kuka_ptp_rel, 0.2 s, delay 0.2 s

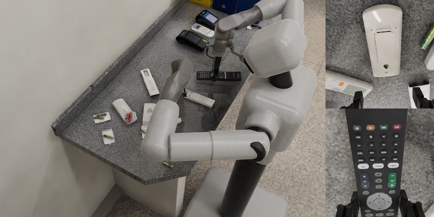R joints 126 71 -130 -126 -24 -58 58, 293 -256 49, 4 2 -100, -38 92 0, 50. L joints -93 33 90 -107 40 -62 -51, 385 -13 85, 20 -27 -94, 82 58 1, 66. Camera -9 853 1169, 29 -56 -77, -89 -46 0

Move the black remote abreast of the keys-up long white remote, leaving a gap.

R: PTP_REL {A1 -1.60, A2 -1.08, A3 0.87, A4 2.89, A5 3.16, A6 4.40, A7 2.50}
R: GRIP(35.0)
L: PTP_REL {A1 1.87, A2 0.00, A3 2.27, A4 0.07, A5 4.88, A6 2.26, A7 3.19}
L: GRIP(66.5)
